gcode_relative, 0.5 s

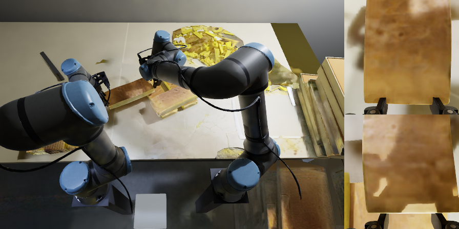R 569 55 78, -11 23 -97, 90 43 0, 58. L 446 304 80, 11 -23 -97, -90 -43 0, 58. Camera -187 -28 988, 51 -3 -86, -2 -100 2

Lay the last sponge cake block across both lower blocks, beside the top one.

T1 G91 G1 X13.6 Y-23.9 Z0.1 A-0.3 B0.1 C0.8 S58.3
T2 G91 G1 X11.6 Y-25.5 Z0.1 A-0.1 B0.0 C0.8 S57.6
